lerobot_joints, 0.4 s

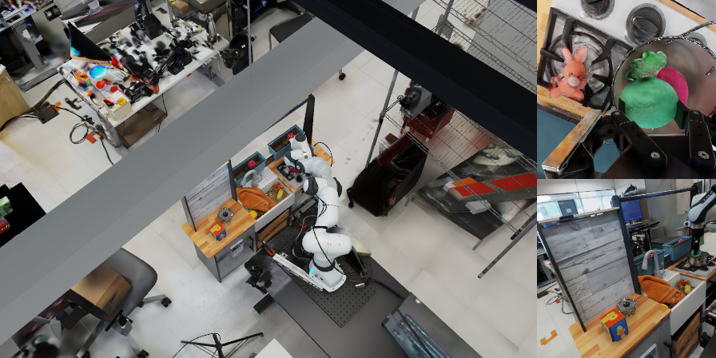R joints -44 74 21 -58 -27 136 -46, 670 -416 270, 9 -7 -99, -43 90 -11, 59. Camera -612 942 3153, 39 -34 -86, -64 -76 1
{"j1.pos": -44.1, "j2.pos": 73.7, "j3.pos": 20.7, "j4.pos": -58.3, "j5.pos": -27.2, "j6.pos": 135.7, "j7.pos": -46.0, "grip.pos": 66}

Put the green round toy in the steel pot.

{"j1.pos": -43.8, "j2.pos": 74.1, "j3.pos": 20.9, "j4.pos": -57.2, "j5.pos": -25.5, "j6.pos": 134.0, "j7.pos": -48.1, "grip.pos": 22}
